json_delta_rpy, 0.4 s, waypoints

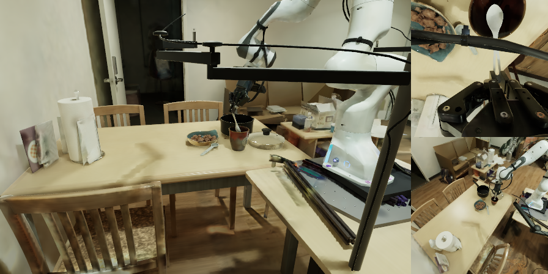R 436 273 218, -17 50 -85, -95 -32 0, 12. Camera -621 714 509, 90 -26 -35, -28 -96 0

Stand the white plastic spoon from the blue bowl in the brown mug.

{"arm": {"position": {"x": -3.6, "y": -0.2, "z": -65.6}, "rotation": {"roll": -0.7, "pitch": 0.0, "yaw": 1.4}, "grip": 0.00}}
